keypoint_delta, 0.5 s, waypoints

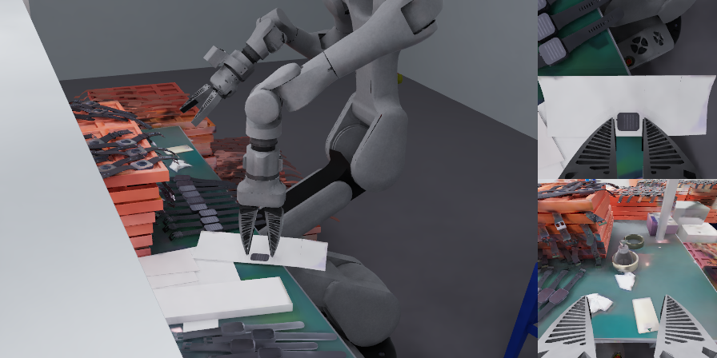R -233 690 2156, -71 66 -26, -35 0 94, 119. L -19 786 1499, -3 100 1, 99 3 -11, 46. Base. Camera 813, 0 38 92, 100 0 0

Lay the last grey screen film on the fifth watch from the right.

R500500500500500500500499500 L501509498504500500495500501 B500500500
